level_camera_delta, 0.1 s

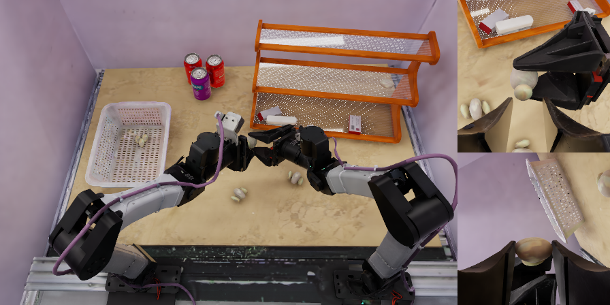R 38 807 511, -72 29 63, -3 90 -44, 42. L 17 805 483, 62 34 70, 78 -25 -57, 36. Camera 963, -4 86 51, 100 4 0

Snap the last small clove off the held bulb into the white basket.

R500500500500500500458 L500485514506495498501
